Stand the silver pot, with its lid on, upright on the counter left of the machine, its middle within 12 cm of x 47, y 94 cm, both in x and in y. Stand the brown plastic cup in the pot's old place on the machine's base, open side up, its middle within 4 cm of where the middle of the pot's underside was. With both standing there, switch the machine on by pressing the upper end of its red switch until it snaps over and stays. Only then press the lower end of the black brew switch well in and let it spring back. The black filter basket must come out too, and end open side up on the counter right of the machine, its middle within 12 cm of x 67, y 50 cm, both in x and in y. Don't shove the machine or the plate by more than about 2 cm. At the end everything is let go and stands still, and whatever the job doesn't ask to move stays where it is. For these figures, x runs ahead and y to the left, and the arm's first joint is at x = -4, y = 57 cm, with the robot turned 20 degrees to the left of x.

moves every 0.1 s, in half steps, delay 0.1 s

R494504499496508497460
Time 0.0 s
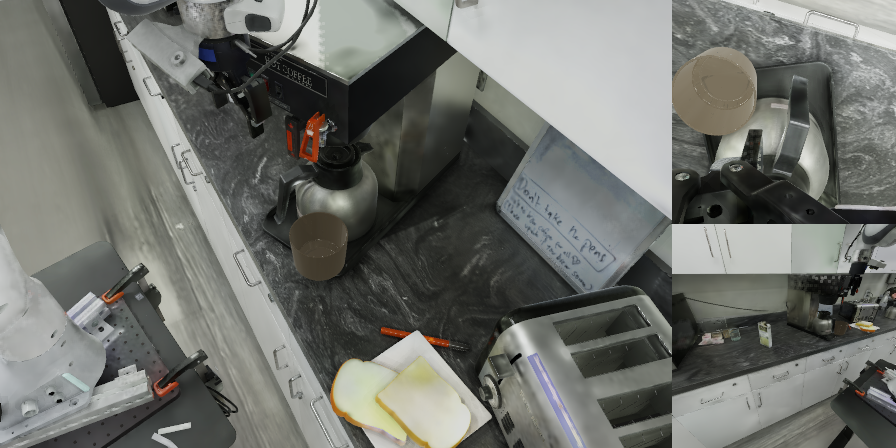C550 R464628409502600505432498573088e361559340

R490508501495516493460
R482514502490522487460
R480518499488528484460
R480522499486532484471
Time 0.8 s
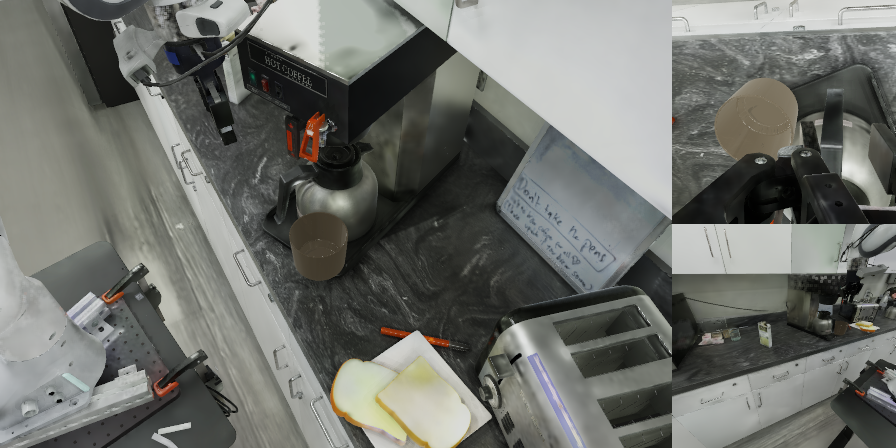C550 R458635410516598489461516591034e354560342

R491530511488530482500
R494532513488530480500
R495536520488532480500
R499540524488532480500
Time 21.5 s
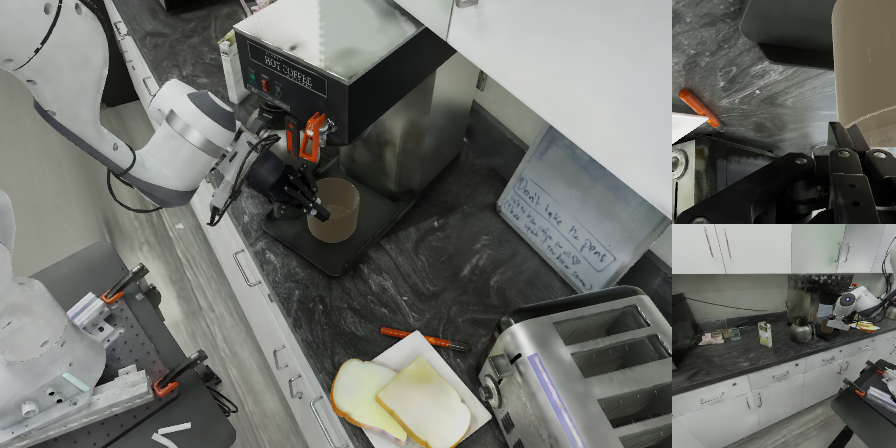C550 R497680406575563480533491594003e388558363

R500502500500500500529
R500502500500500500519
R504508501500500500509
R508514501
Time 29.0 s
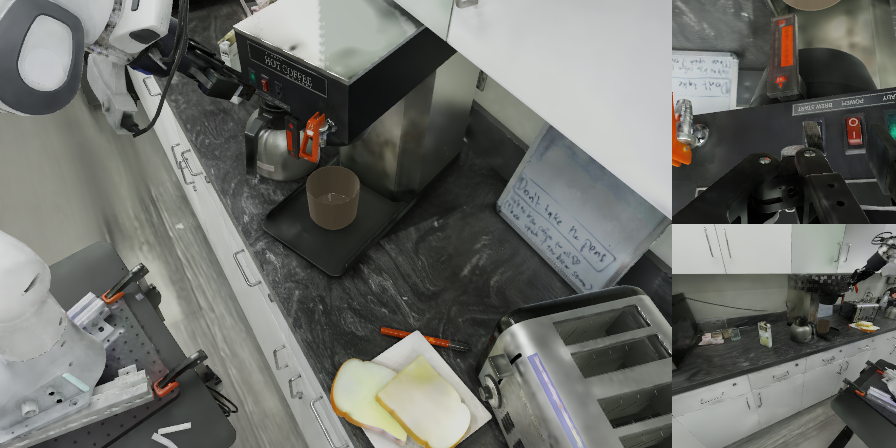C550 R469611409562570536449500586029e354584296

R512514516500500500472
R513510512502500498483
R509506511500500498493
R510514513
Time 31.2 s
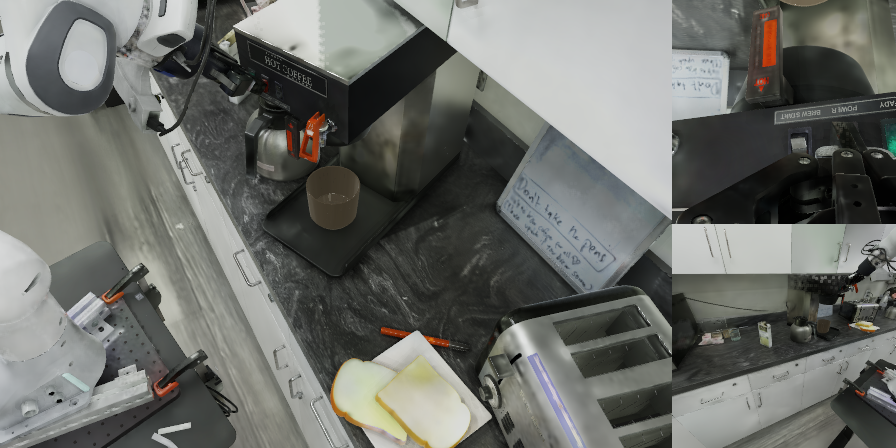C550 R473615415562570536449500586000e358577301

R506508469
R514510474
R518512486
R517508496
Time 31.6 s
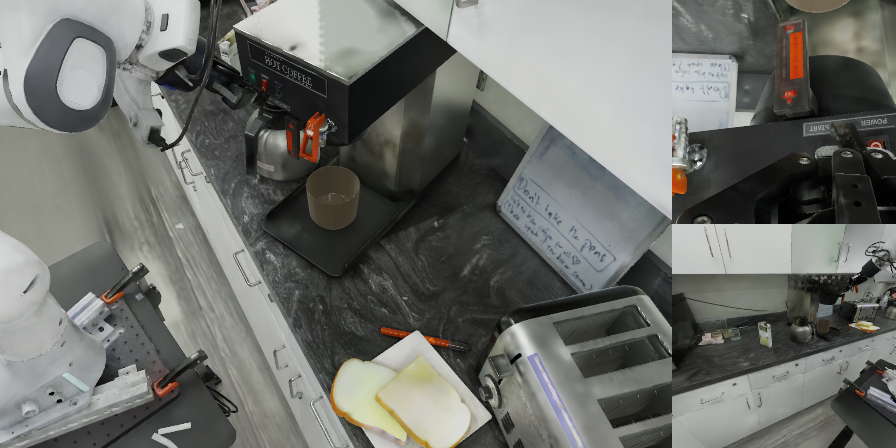C550 R474617410562570537449500586000e356579299

R516504498
R516504500
R512502502
R508500503
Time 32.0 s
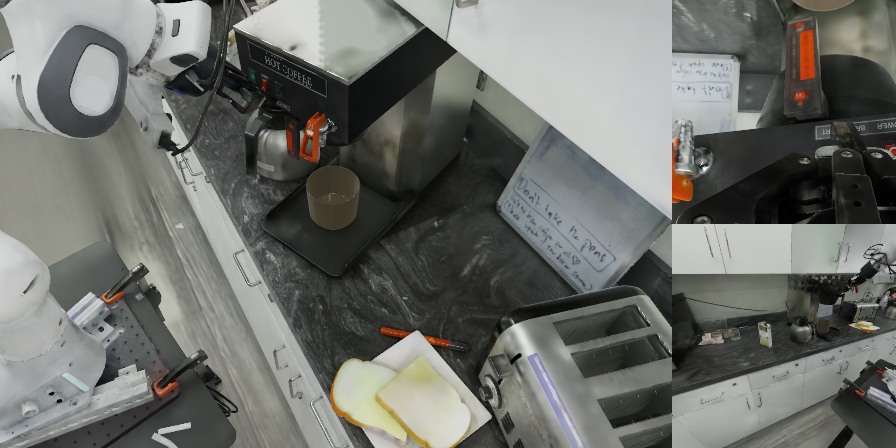C550 R477618410562570537449500586000e357578300

R505498505
R505500507
R505500507
R507500507
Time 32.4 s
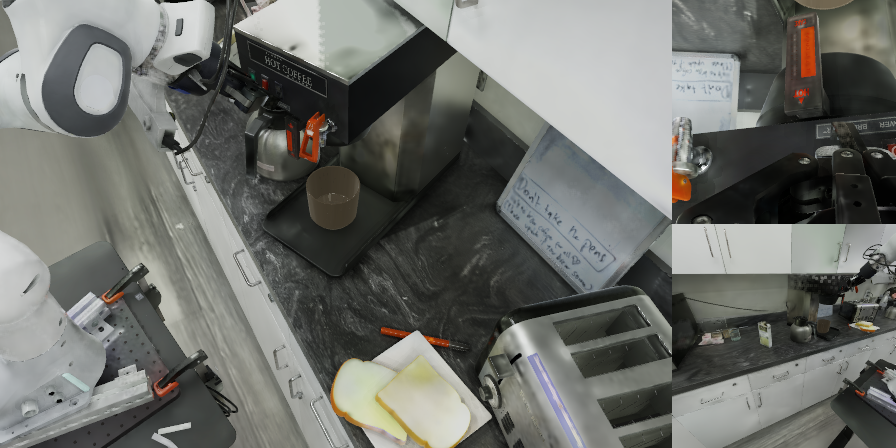C550 R478618410562570537449500586000e358577301

R507500509
R507498509
R505496509
R505496509
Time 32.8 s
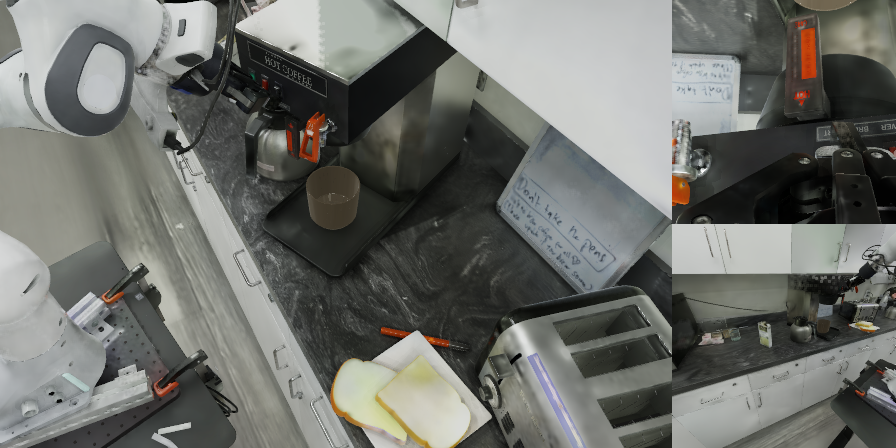C550 R478619410561570536449500586000e358577301

R505496509
R505496509
R505496509
R505496509
R505496509
R505496509
R500500486502498498540
R495506465502498498540
R497536465500494498539
R501564480498492500529
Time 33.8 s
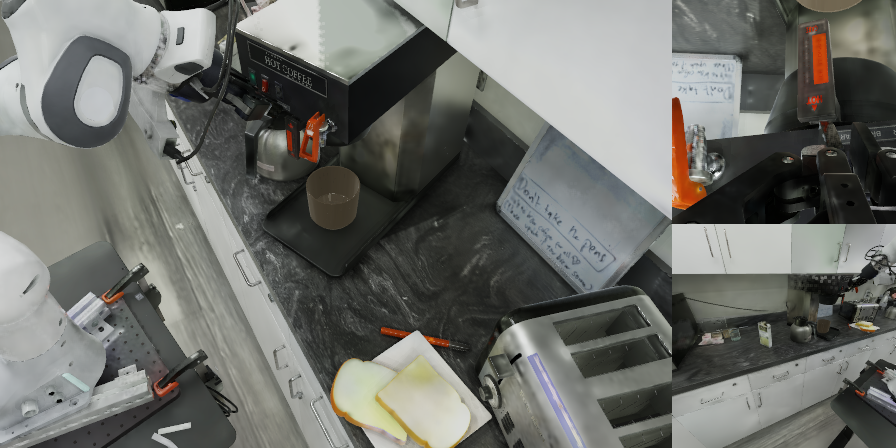C550 R478620407561569538448500585018e357579299

R506552499500494500519
R516544504500494498510
R518552504500492498500
R513548506
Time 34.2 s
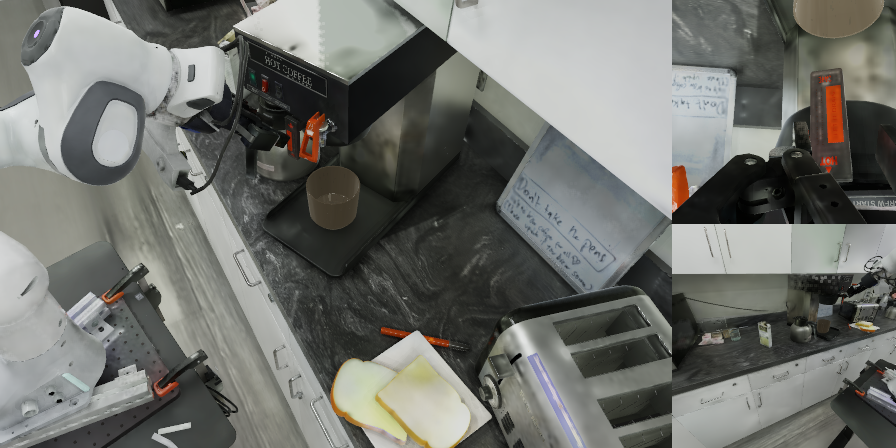C550 R479629405560570540444500583042e357579299

R522526513
R528514518
R527522522
R524516519
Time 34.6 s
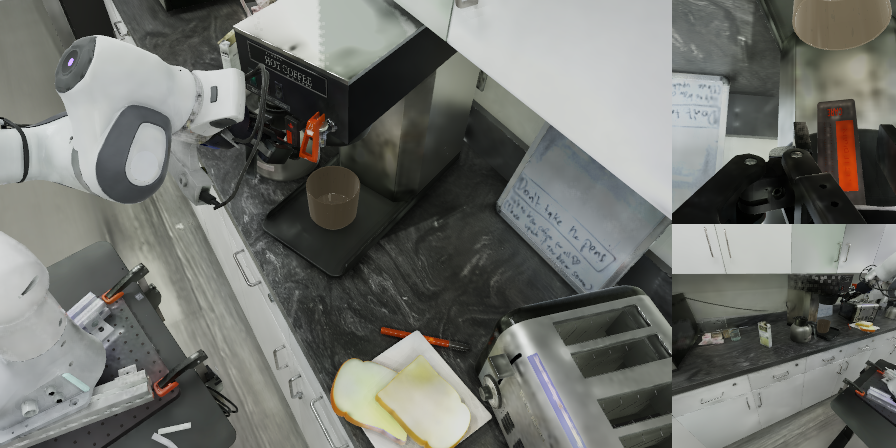C550 R484638408559570542442500582042e364572306

R521506511
R521508511e528488516
R516508514
R513506510
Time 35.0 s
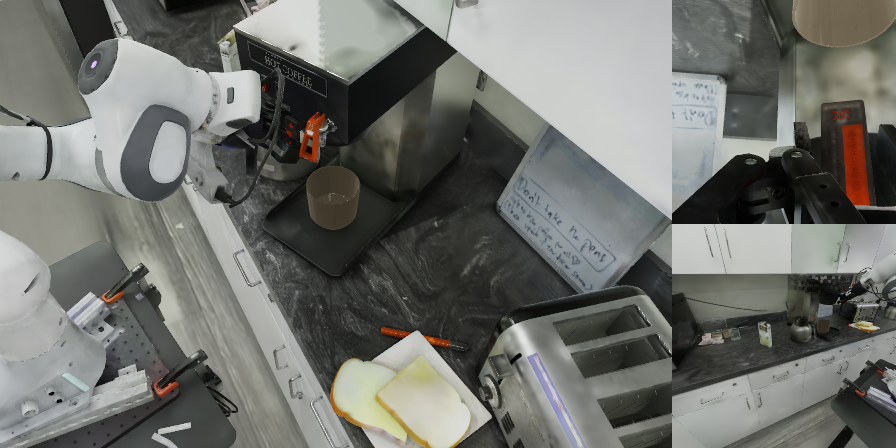C550 R488640411559569542442500582042e369568311

R507502505
R509502505
R511502508
R515504510
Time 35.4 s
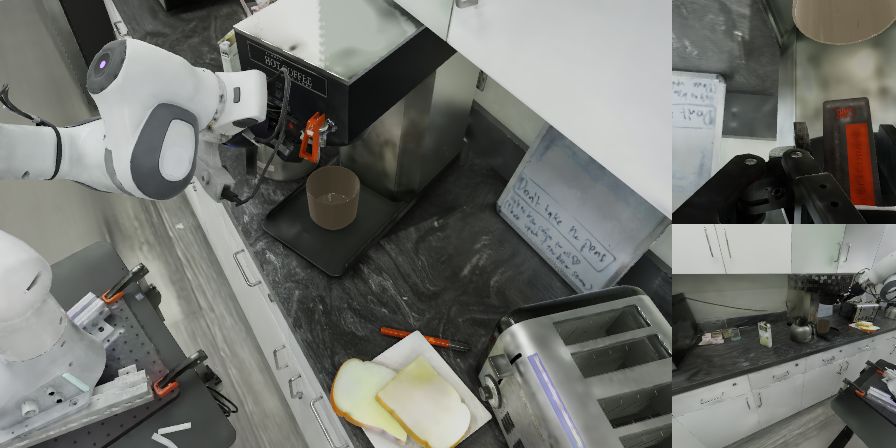C550 R489641412559569542442500582042e371566313

R511502509
R506500503
hold
hold
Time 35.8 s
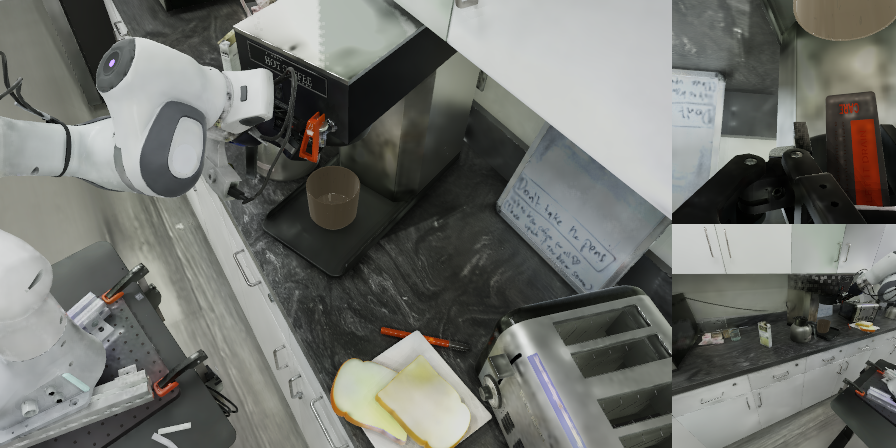C550 R491642413559569542442500582042e374565316

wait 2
R500500502500498500460
R500500502500498500460
R500500502500500500461
R502498500500500500471
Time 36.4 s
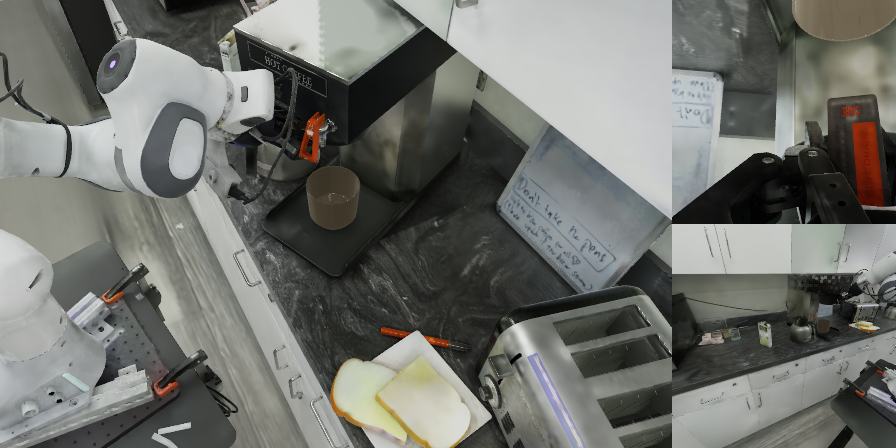C550 R491642413559569542442500581028e373566315

R485498480500500500473
R467500459500500500474
R451500441500500500474
R453500443
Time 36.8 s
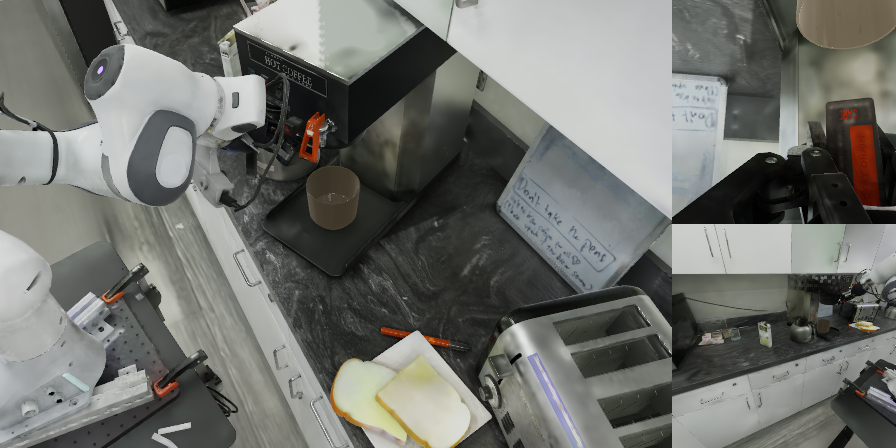C550 R488641410558569542442500581026e370568311

R472498466
R477498475
R479498475
R474498468498500502490
